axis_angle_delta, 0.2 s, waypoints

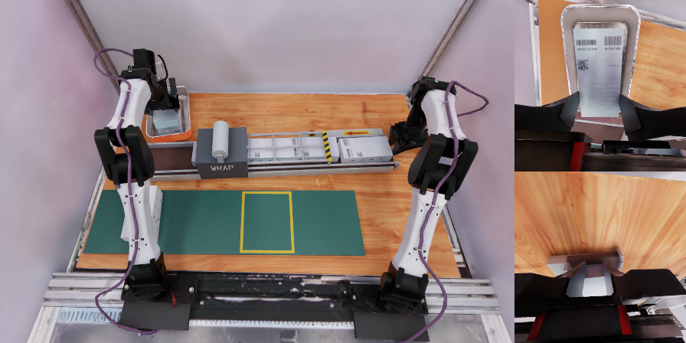R 467 -400 49, -3 -13 -99, -100 -7 4, 36. L 570 389 96, 53 11 -84, 21 -98 0, 79. Camera -111 20 855, 50 4 -86, 5 -100 -2

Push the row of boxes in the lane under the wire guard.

right position: 0.0 3.0 1.2; rotation: 0.88 -0.40 -0.27 4.1; gripper: 3.6
left position: 0.0 -0.1 -1.6; rotation: 0.08 -0.68 0.73 0.7; gripper: 6.7
